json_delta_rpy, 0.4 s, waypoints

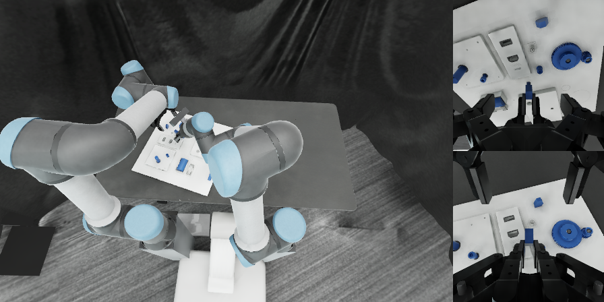R 428 190 95, 33 47 -82, 82 -57 0, 11. L 459 238 134, -24 -35 -91, 82 -57 0, 85. Camera -164 -27 1056, 46 0 -89, 2 -100 1

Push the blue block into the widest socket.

{"right": {"position": {"x": 0.1, "y": -0.1, "z": 0.1}, "grip": 0.00}, "left": {"position": {"x": -5.7, "y": -10.7, "z": -24.8}, "grip": 0.52}}
